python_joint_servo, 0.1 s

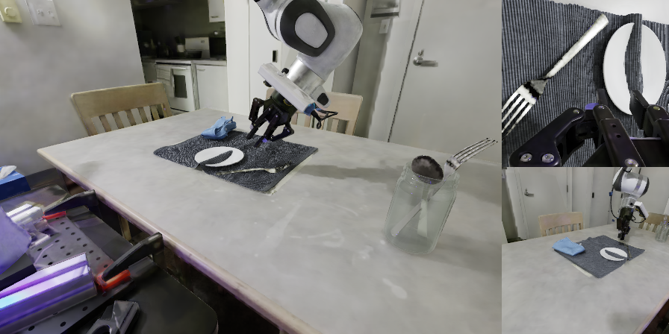R joints 7 45 -29 -95 43 99 -47, 546 -70 76, -31 51 -80, 2 85 53, 28. Camera 45 -443 299, 71 55 -44, 61 -79 -1
arm.servo_j([0.121, 0.789, -0.514, -1.657, 0.752, 1.722, -0.822])
arm.gripper.move(0.028)

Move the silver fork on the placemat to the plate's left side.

arm.servo_j([0.258, 0.654, -0.609, -1.851, 0.721, 1.898, -0.626])
arm.gripper.move(0.031)
